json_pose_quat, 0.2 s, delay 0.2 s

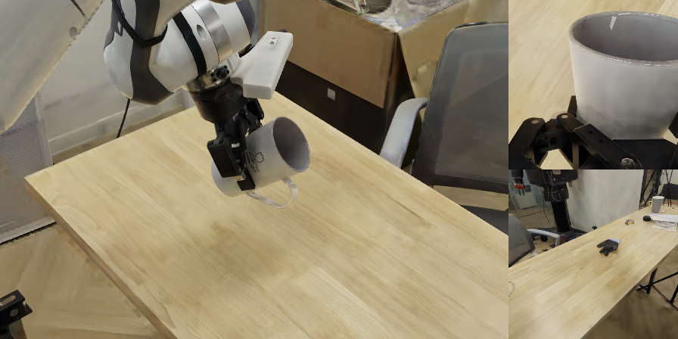R 585 310 124, 26 -25 -93, -81 -58 -7, 76. Camera -7 -395 815, 51 61 -60, 77 -64 0
{"arm": {"position": [0.585, 0.310, 0.124], "rotation": [0.053, 0.871, -0.454, 0.178], "gripper": 0.076}}

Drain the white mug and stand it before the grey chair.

{"arm": {"position": [0.593, 0.321, 0.150], "rotation": [-0.025, 0.883, -0.469, 0.015], "gripper": 0.036}}
